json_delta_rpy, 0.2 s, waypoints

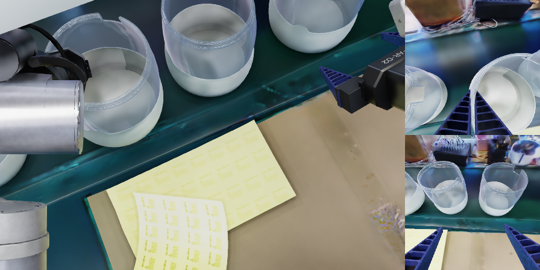R 439 -234 229, 80 9 -59, 11 -99 0, 103. L 612 156 195, 67 -10 -74, -15 -99 -1, 7. Camera 219 96 774, 34 -15 -93, -41 -91 0

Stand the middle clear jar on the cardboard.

{"left": {"position": {"x": -30.4, "y": -13.3, "z": -0.3}, "rotation": {"roll": 0.0, "pitch": 0.5, "yaw": -3.5}, "grip": 0.00}}
